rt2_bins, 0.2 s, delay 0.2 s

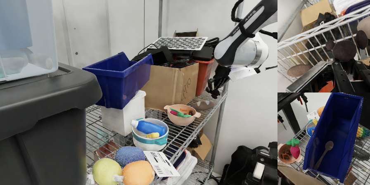R 627 -507 72, 32 -20 -93, 35 93 -8, 18. Camera 350 344 380, 65 -67 -36, -73 -69 -1

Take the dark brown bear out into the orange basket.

0 129 127 116 128 128 128 255
